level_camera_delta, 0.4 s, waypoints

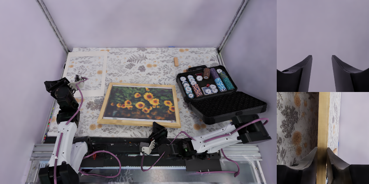R 61 839 286, -62 31 72, -2 -93 38, 17. L -451 682 447, -60 7 80, 13 99 1, 36. Camera 954, -2 86 50, 100 2 0

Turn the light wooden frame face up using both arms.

R500511493510503503483 L500501500500500500501
